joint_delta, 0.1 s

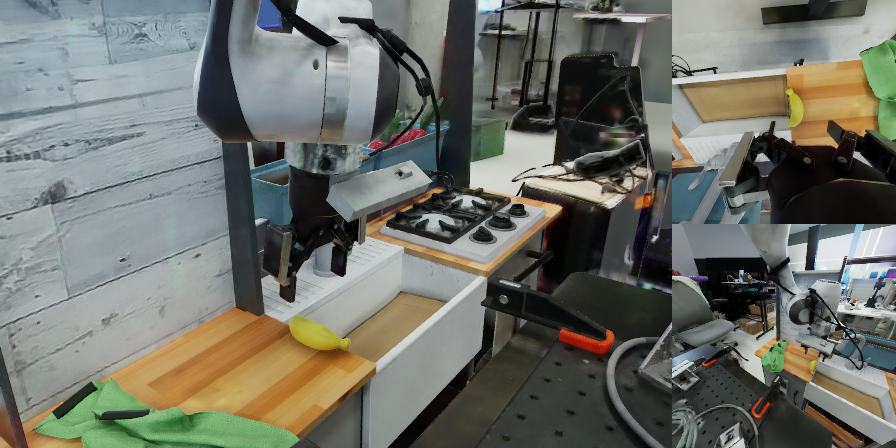R joints 6 56 -17 -102 45 158 -42, 613 -149 86, 10 0 -99, 4 100 0, 85. Camera 180 321 434, 60 -71 -38, -76 -64 0

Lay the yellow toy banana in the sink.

R498503502502501502498498
